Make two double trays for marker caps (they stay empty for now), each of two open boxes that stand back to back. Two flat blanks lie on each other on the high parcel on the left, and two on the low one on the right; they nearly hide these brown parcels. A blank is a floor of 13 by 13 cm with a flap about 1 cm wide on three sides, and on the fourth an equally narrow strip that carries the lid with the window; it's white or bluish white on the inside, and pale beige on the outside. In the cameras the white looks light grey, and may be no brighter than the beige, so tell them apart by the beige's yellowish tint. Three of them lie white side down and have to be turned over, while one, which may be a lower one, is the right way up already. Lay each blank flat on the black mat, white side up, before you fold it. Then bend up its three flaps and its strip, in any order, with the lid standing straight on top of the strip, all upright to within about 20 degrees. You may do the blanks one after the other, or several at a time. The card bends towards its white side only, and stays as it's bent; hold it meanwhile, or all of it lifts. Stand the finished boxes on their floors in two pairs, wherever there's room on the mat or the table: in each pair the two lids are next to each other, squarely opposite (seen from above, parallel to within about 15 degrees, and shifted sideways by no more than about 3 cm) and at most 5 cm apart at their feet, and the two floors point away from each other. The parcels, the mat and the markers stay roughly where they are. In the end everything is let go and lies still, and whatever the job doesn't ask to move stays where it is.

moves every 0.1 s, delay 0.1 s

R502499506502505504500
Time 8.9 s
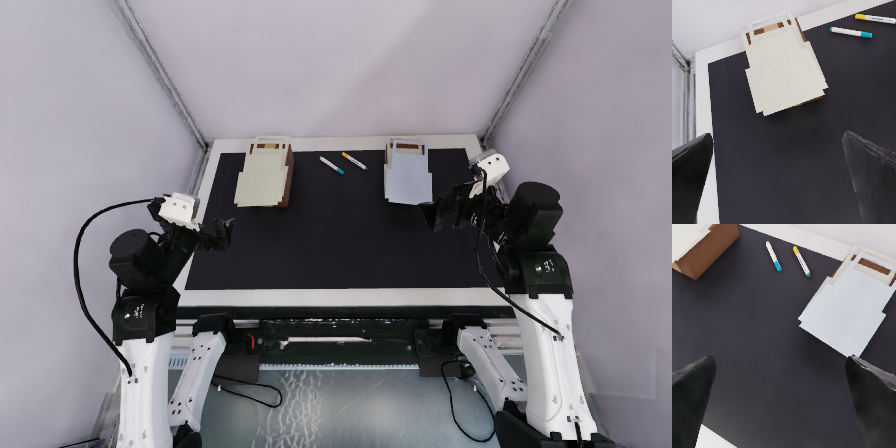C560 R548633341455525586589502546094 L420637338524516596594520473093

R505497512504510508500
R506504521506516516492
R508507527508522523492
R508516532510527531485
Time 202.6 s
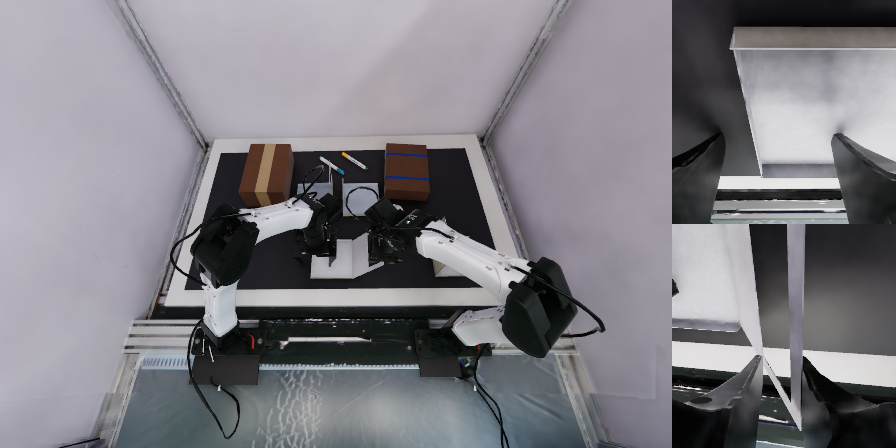C560 R517691331487594533598516493024 L474714338500600498600500496075

R470469515530509494490 L475530496499501513500
R471475512528507495493 L475530496499501513500
R471483510519504496495 L475530496499501513500
R468486510512501498500 L475530496499501513500
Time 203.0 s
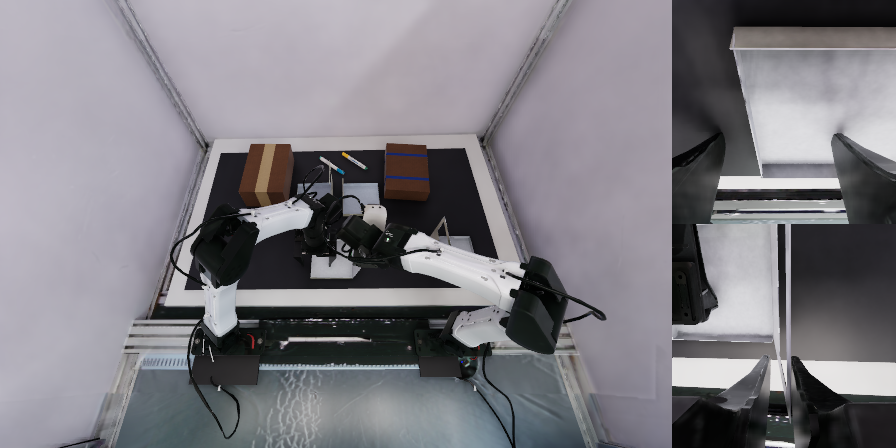C560 R507686329495585553599509495013 L474714338500600498600500496075

R475484513508502501500 L475530496499501513500
R485485512506502501500 L475530496499501513500
R495486510506502501500 L475530496499501513500
R497486509506502501500 L475530496499501513500
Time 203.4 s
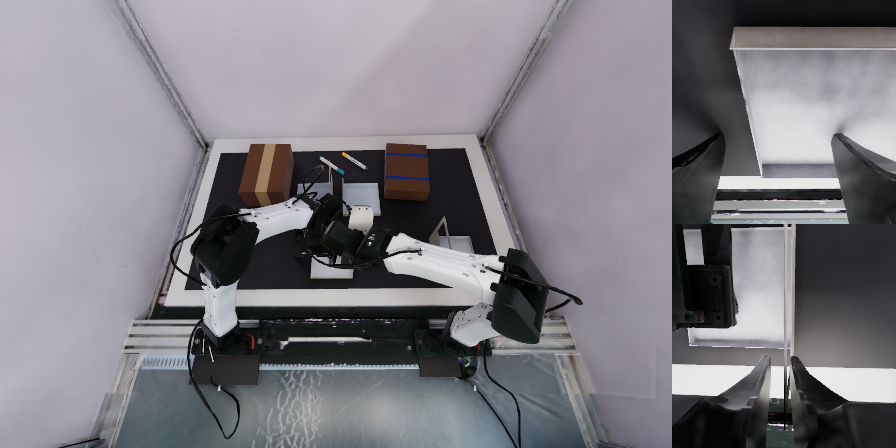C560 R500686330496583556600508496013 L474714338500600498600500496075

R497487508505502501500 L475530496499501513500
R497487508505502501500 L475530496499501513500
R497488507504501501500 L475530496499501513500
R498493504503500500500 L475530496499501513500
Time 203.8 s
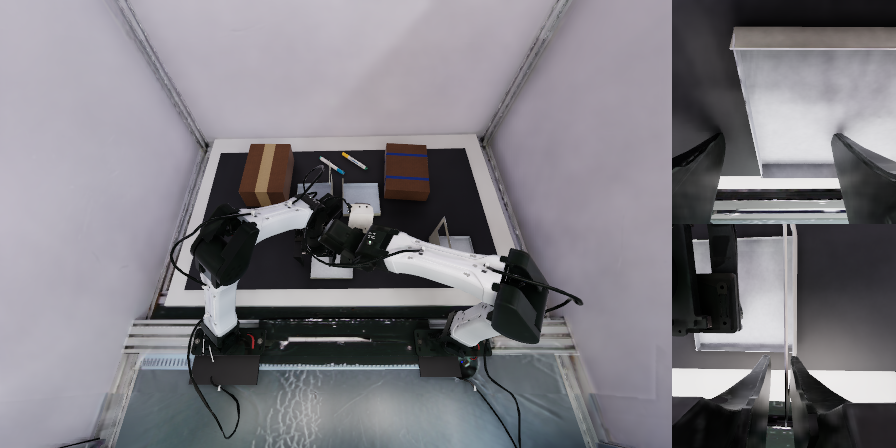C560 R500684331496581558599509495013 L474714338500600498600500496075

R500497501 L475530496499501513500
L475530496499501513500
L475530496499501513500
L475530496499501513500
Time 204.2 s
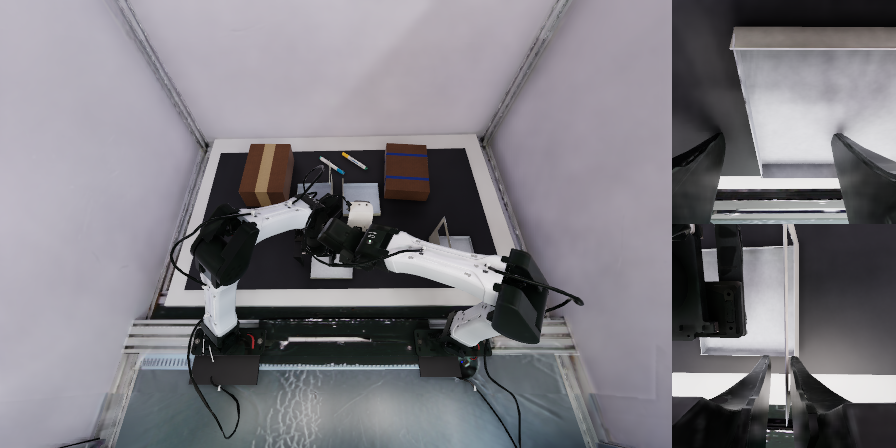C560 R499683332496580560599509494013 L474714338500600498600500496075

L475530496499501513500
L475530496499501513500
R504500500500500497495 L475530496499501513500
R509501499500500494495 L475530496499502513500
R508501499500500493494 L484517498499501508511
R505502500500500493495 L492505500500501502511
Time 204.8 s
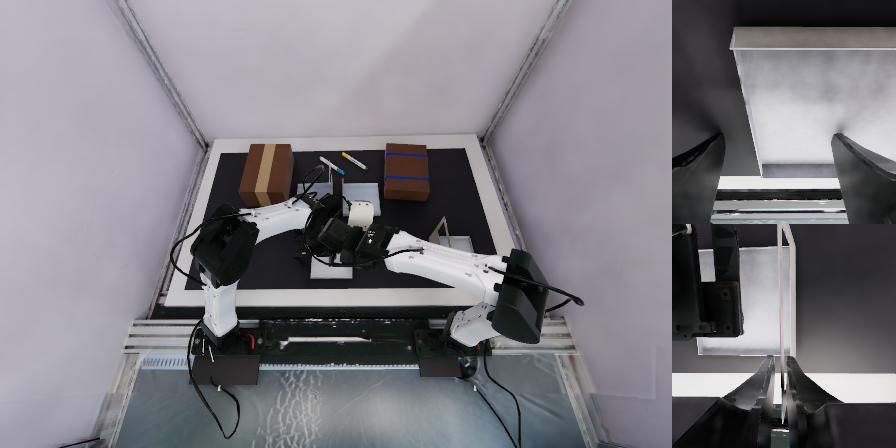C560 R500682332498580560600507494007 L473714338500600498600500496076

R502502500499500494495 L499497501500501498508
R500502500500500496500 L499492500500500499500
R499502500500500499500 L498487498500500501500
R500502500 L497478498500501501507
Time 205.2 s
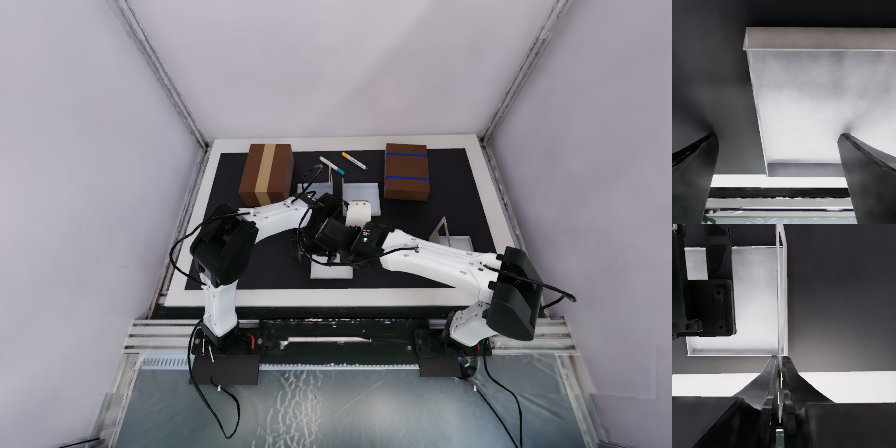C560 R501682332502580560600502495002 L472714338500600497600500496085

R500503500499500500505 L497468500501501501507
R502501499499500498500 L494466503502502500505
R503499499499500497500 L494467506504502498500
R504494498499500495500 L484463504504503498500
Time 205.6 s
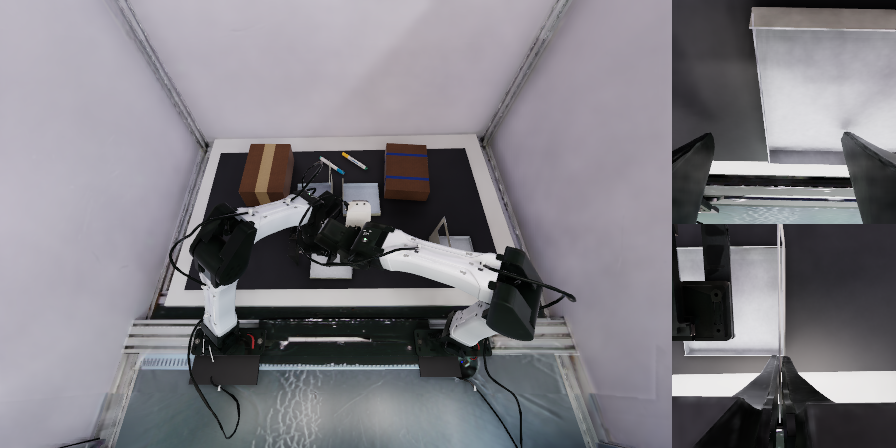C560 R501682332502580560600502495001 L472712338498600494600502496091

R505489498499500494500 L474459504504503499500
R509488499499499495500 L465455505505503499500
R514489500499498495500 L459454504506503500500
R518492500499498495500 L459459502507504501500
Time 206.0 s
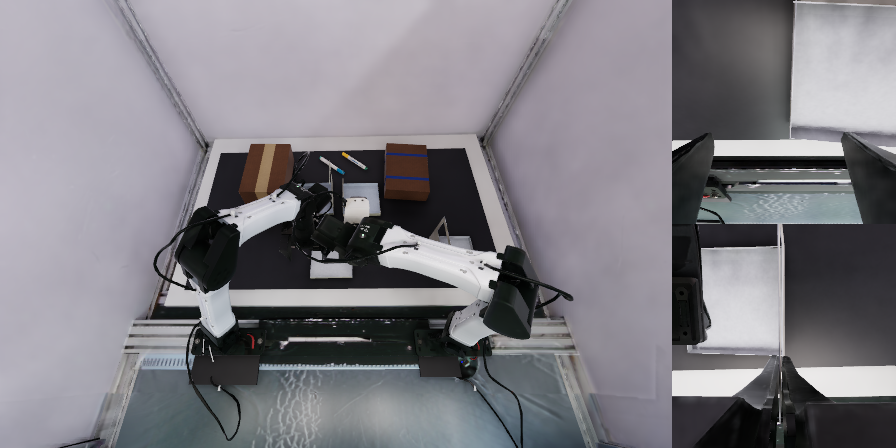C560 R501679332504581559600499495001 L466702339500600497600500495091

R526491501500497497500 L456463499508504502500
R532490502501497499500 L454466498508504502500
R538490502 L454468499509504502500
R542496500500497500500 L453467500511504502500
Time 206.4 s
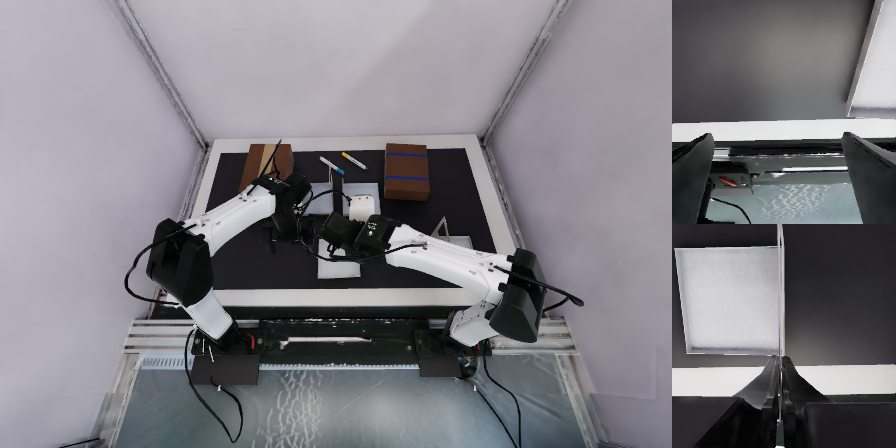C560 R507677332505580559600495497001 L455692340501600504600499494091

R542501500499496500500 L453468499512505502500
R541506499498495500500 L454470498512505502500
R541505499497494501500 L454470498512504502500
R540505498498493502500 L454471499513503501500
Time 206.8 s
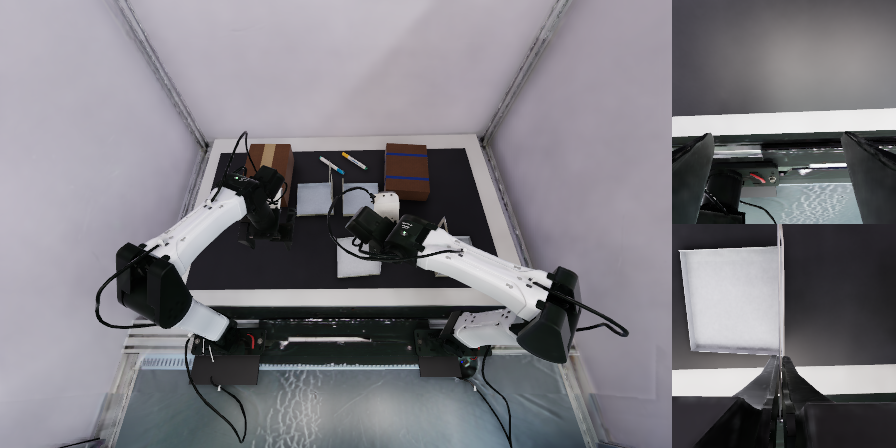C560 R519675332507580560600493497001 L444685340502599512600499493091

R536505498498493502500 L458474498512503501500
R536506498498493502500 L462476498511503501500
R536506499498492503500 L468478498510502502500
R532507500498493503500 L474483498508502501500
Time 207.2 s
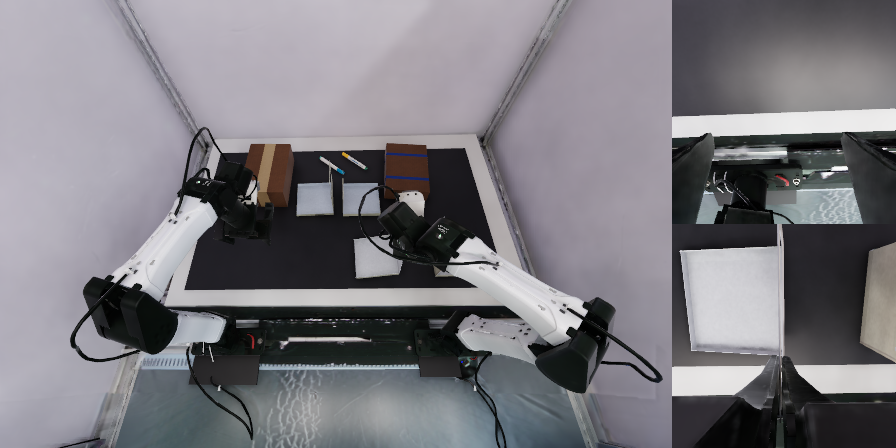C560 R535675332506580559600493499001 L431676341503597525600499494091

R529507499499493503500 L480487498506501501500
R522506500500493503500 L485490499505501501500
R519508501500494503500 L489492499504501501500
R515507501500495503500 L492493499504500500500
